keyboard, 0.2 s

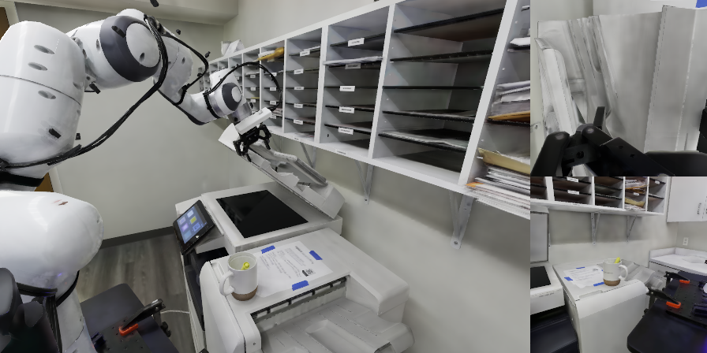R -21 255 1010, 40 90 19, -80 44 -42, 88. Camera 592, 0 32 95, 100 0 0

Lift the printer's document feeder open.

> d11 r12 w5 j1
